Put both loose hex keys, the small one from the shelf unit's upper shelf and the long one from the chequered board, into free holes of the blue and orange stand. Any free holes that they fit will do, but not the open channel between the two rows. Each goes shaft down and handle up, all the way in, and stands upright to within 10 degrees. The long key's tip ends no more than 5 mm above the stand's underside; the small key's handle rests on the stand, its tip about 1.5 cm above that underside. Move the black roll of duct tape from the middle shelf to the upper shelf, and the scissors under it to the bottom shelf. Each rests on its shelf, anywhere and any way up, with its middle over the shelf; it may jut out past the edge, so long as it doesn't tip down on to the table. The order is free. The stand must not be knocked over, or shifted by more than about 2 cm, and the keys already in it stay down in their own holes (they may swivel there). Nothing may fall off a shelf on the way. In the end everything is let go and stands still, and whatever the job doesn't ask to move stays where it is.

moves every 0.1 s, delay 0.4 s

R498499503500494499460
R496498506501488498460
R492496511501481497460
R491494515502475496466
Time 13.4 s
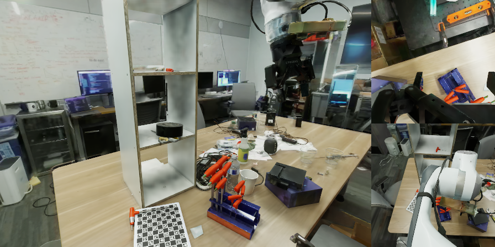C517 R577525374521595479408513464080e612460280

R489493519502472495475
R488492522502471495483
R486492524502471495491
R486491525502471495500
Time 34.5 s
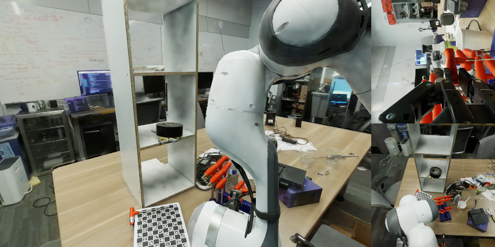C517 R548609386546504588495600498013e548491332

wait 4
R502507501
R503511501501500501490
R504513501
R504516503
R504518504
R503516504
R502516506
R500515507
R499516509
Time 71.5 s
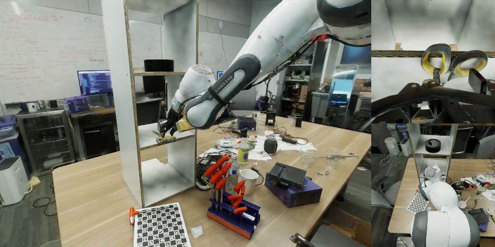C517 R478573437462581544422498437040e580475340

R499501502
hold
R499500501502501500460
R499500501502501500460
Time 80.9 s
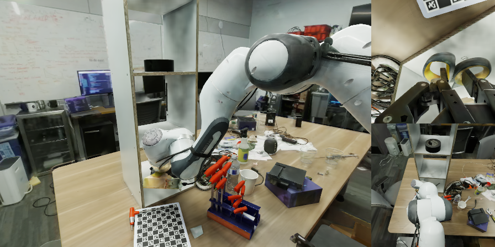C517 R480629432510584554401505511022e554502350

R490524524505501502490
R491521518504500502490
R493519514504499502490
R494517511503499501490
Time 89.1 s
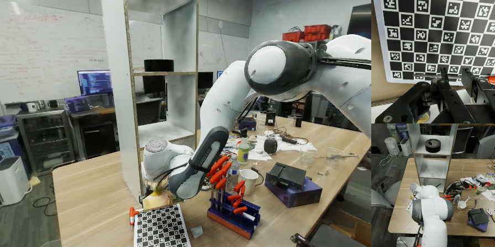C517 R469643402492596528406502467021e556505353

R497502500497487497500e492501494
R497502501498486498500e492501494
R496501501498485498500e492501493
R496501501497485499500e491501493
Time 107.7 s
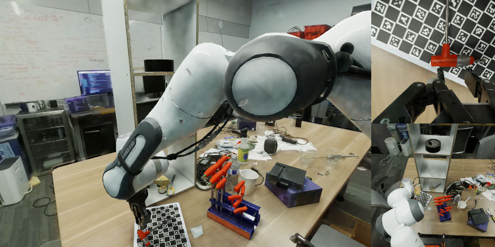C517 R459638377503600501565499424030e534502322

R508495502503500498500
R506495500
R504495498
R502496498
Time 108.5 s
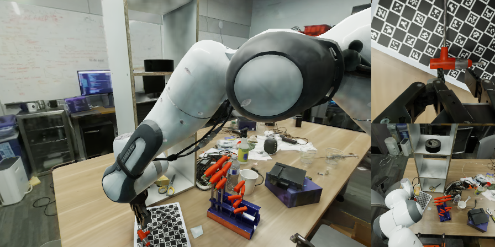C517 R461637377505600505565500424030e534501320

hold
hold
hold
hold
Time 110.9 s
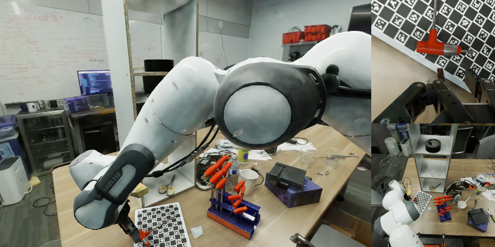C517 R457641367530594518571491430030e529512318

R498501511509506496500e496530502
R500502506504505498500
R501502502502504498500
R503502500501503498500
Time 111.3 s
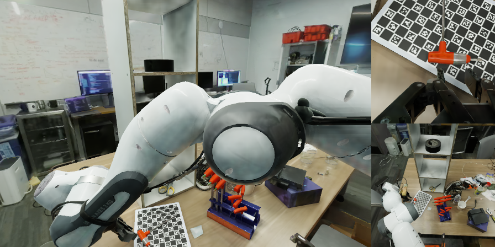C517 R454640371543582538569497427030e525525318

R503502498501503498500
R504502497501503498500
R503502497
R502502499
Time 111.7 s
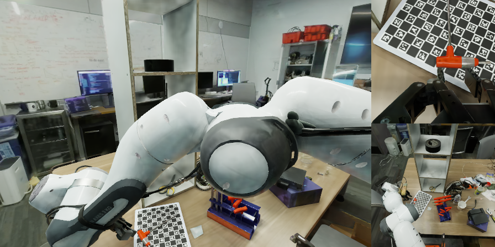C517 R453640374544580541567501426030e524530319

hold
hold
hold
hold
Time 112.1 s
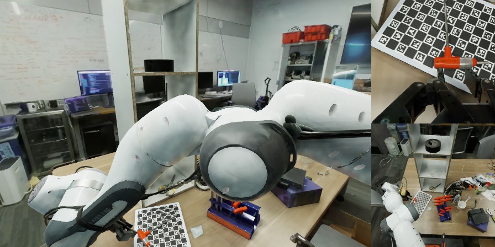C517 R454641373546579540565500424030e524531319

hold
hold
hold
R510503507502499497500
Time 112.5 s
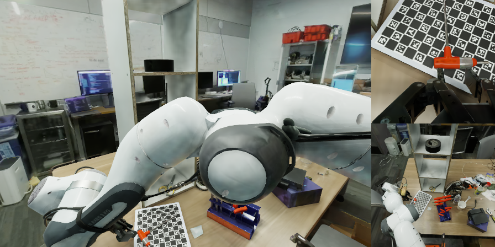C517 R454641373547579540565500424030e524532319

R519508514504499494500
R526512520506498492500
R528514521507498492500
R525513518506498493500
R519511513504499495500
R513510509503499497500
R508506505
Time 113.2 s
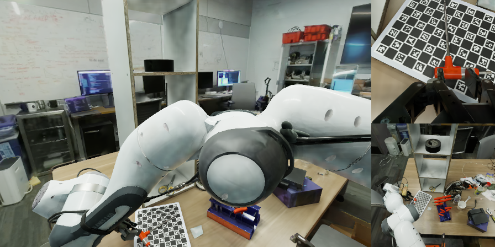C517 R458642377550575543565500424030e524534319

R506507504
R505507504
R504508504
R504510504
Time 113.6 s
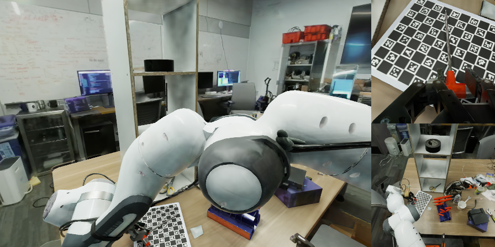C517 R463647381554570546566499425030e524536320

R503511505
R503512505
R501510505
R499508505
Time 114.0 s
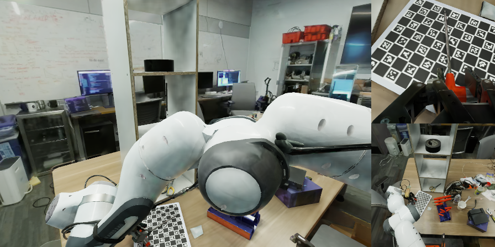C517 R465648381555570547566499425030e524537320

R498506505
R497504504
R497504504
R497504504500499502470
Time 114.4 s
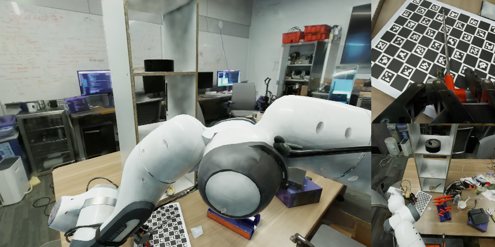C517 R466650382556569547565499424030e524538320

R498503503500499501470
R500503502500499501472
R500502500500500500481
R500501499500500500486
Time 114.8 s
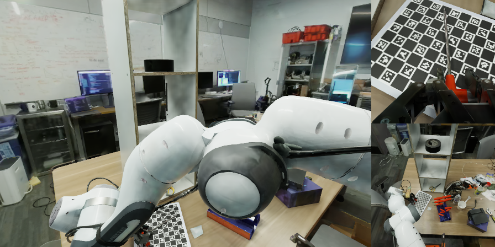C517 R466651382555569547566499425029e524539320

R500501499500500500486
R500501499500500500486
hold
hold
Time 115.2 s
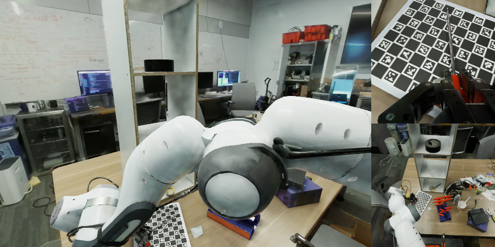C517 R466651383554569548566500425014e524539320

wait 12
R501489499
R501476499
R504457503498501504490
R508439506496503507490
R515421510493505511490
R518433507494505509490
R524429507493505510490
R529428503491504512490
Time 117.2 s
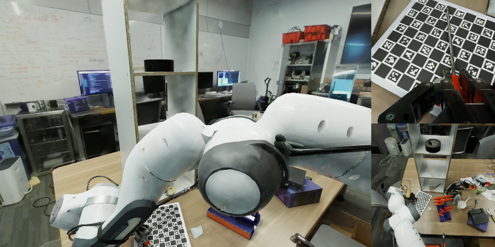C517 R465649384552571548567501425014e525535320

R532423503490504515490
R536416504489503518490
R531433499491501513490
R533433498491500513490
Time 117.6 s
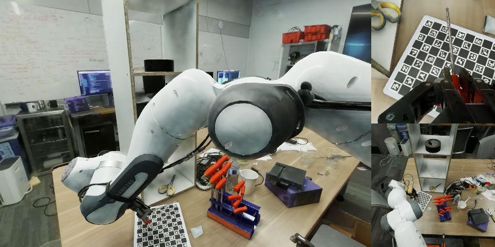C517 R466631390546578542562506422014e530515324

R534433497491500515490
R536428500491500518490
R541421504491501520490
R534437501494499514490
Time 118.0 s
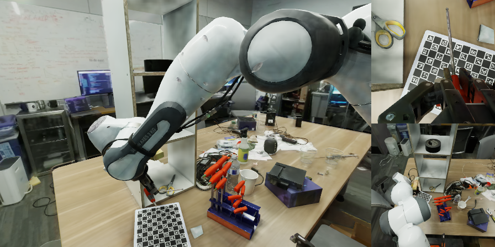C517 R472613395534588533555509417014e542494327

R535437499494499515490
R536438497493499517490
R540434499492500520490
R550430504491501521490
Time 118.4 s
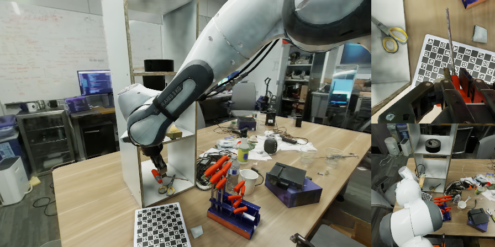C517 R480596399519595524549512414014e557479327

R557429505491502521490
R555440501492502519490
R551452497493502516490
R546462493493502513490
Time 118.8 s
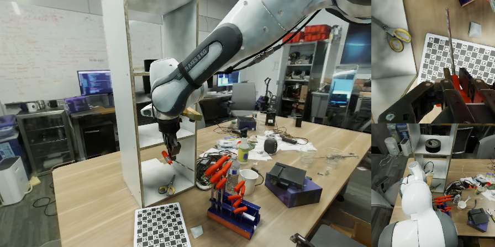C517 R489580402502599515542513410014e572469322

R533473489494500509490
R534479488493499508490
R537482488492500508490
R543483490491501509490
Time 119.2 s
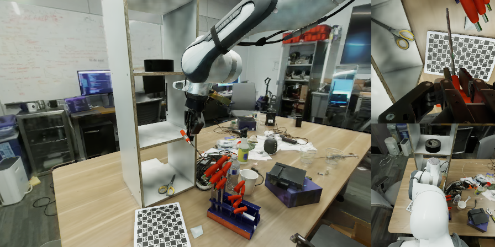C517 R505565407482598507532512406014e586462315

R535484491493499507490
R535488492494499509490
R535493492495499511490
R539498493495500513490
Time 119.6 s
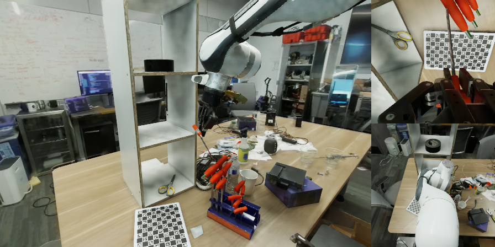C517 R516561408473596502524508403014e593460311

R532497492496498511490
R530500493497498512490
R528503495498497514490
R520502494499496512490
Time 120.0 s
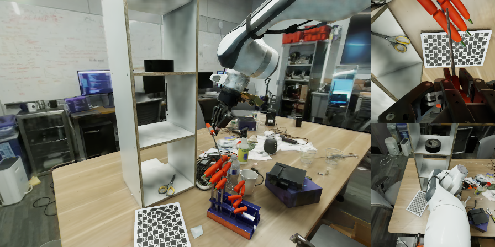C517 R528561410464593497517504401014e597459310

R521505497500496513490
R519508499501496513490
R518512502502496515490
R520517505502496515490
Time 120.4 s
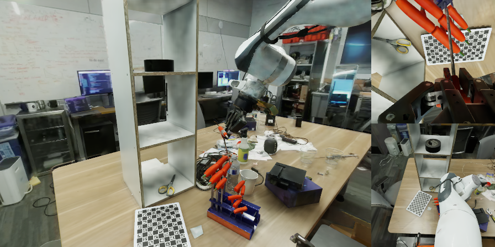C517 R539566412453588496511501401014e599459310

R515521505503495513490
R510524504503495511490
R500527502503494508490
R493529500502493506490
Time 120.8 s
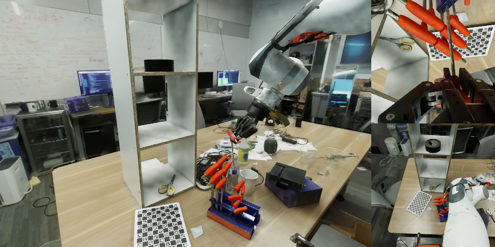C517 R547571413443582498507503400014e600460312

R490518500502492504490
R489516501502493503490
R489513503503493503490
R489511505504493503490
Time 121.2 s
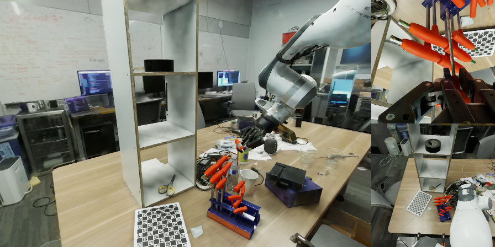C517 R553582414436577500504504400014e598461318

R489506505504494502490
R490505506504494502490
R489502507504494502490
R488501507504494502490
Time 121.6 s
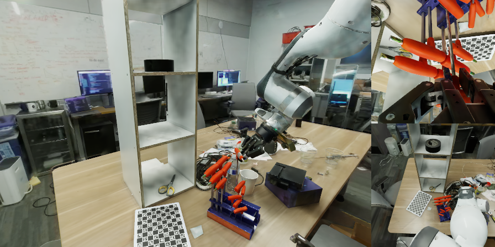C517 R554590413435576498505502400014e596463324

R488501507504494502490
R487501507505494502490
R487501507505494503490
R487501507504494503490
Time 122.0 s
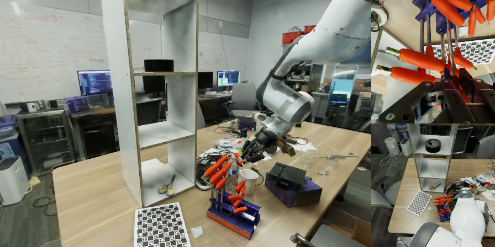C517 R554595413435576498505502400014e594465327

R488498507504494503490
R488495507504494502490
R487492507504494502490
R487490507504494503490
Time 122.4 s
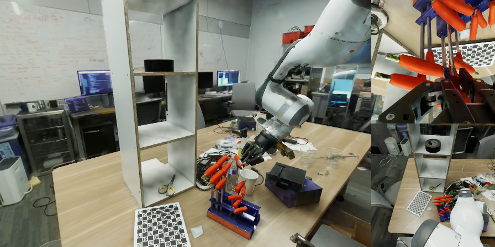C517 R554598413435576498505502400014e593466329

R487490507504494503490
R487490507504494503490
R489491505503495502490
R492494503502496502490
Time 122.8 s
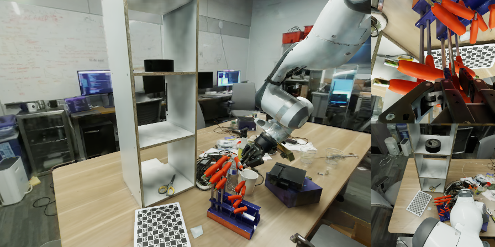C517 R554600413435576498505502400014e592466330

R497496500501497502490
R500498498
R501500498
hold
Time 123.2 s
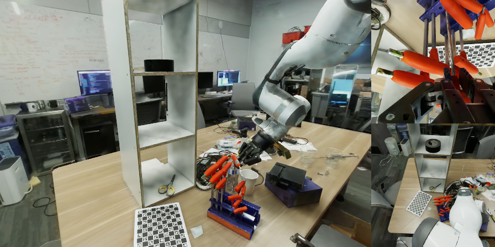C517 R551598415435576499509506401014e592466330

hold
hold
hold
hold
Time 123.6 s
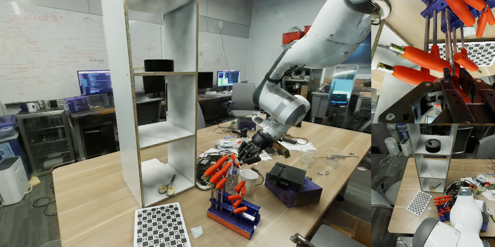C517 R551597415433575498511506401014e592466330

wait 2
R499505504499503500490
R497510506499505500490
R497511507499506500490
R497513507499506499490
R498513508500505498490
R499511508500504498490
R498509506501503498490
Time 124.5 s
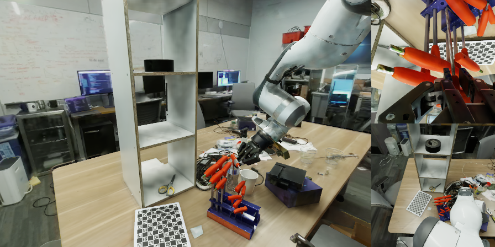C517 R550598415433574498509506401014e592467331

R498508505501502498490
R498508504501502497490
R498509503502502497490
R499509503502502497490
